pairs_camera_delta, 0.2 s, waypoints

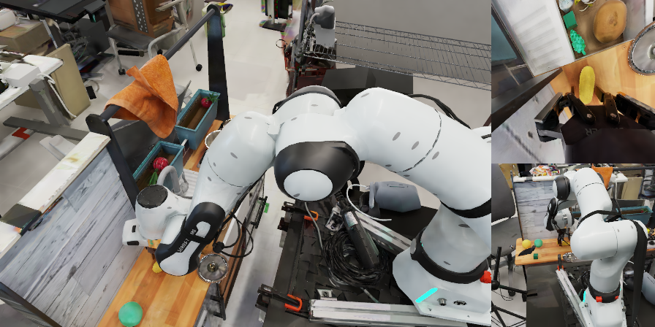R -257 302 966, -13 67 73, 79 52 -33, 56. Camera 926, 0 -69 -72

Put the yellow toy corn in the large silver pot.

position x=+2 y=+3 z=+0 rotation rx=-0.1 ry=+0.2 rz=-0.8 grip=-1
